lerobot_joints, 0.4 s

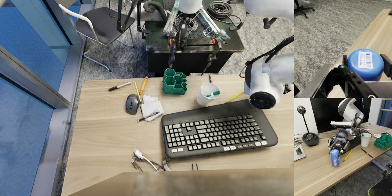R joints 8 71 9 -60 47 91 47, 561 364 105, -58 71 -40, 78 62 -3, 57. Camera 958 -261 651, -44 0 -90, -2 100 1
{"j1.pos": 8.2, "j2.pos": 71.4, "j3.pos": 8.6, "j4.pos": -59.6, "j5.pos": 47.1, "j6.pos": 90.9, "j7.pos": 47.1, "grip.pos": 65}

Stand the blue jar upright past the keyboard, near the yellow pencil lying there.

{"j1.pos": 8.7, "j2.pos": 72.9, "j3.pos": 8.7, "j4.pos": -57.1, "j5.pos": 46.8, "j6.pos": 90.5, "j7.pos": 46.8, "grip.pos": 45}
